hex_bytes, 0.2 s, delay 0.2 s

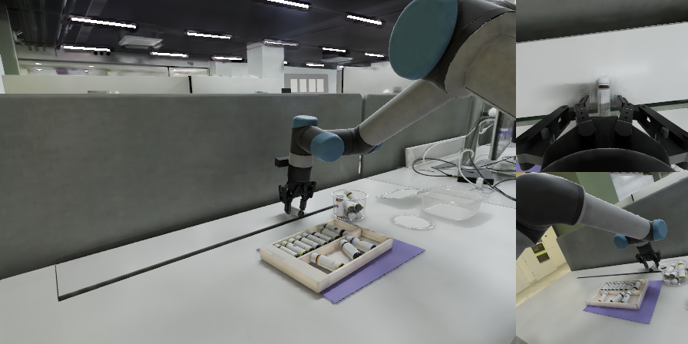R 116 335 920, -8 99 14, 87 0 50, 52. Camera 361, -1 22 98, 100 3 0

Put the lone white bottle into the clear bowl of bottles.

8067FF7FD80080080062E
